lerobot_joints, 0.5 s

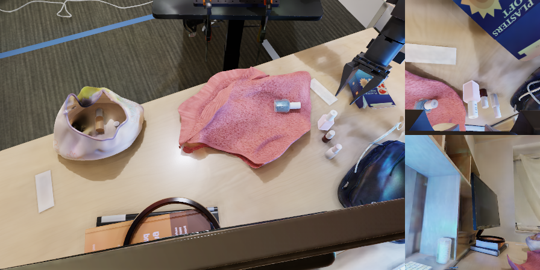R joints 35 156 156 -80 28 -100, 516 222 99, 39 -30 -87, 72 69 9, 36. Camera 892 -129 622, -46 0 -89, 0 100 0
{"j1.pos": 35.4, "j2.pos": 156.4, "j3.pos": 155.9, "j4.pos": -79.7, "j5.pos": 27.8, "j6.pos": -99.7, "grip.pos": 49}

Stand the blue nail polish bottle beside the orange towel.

{"j1.pos": 24.9, "j2.pos": 147.2, "j3.pos": 144.2, "j4.pos": -78.8, "j5.pos": 10.2, "j6.pos": -69.3, "grip.pos": 49}
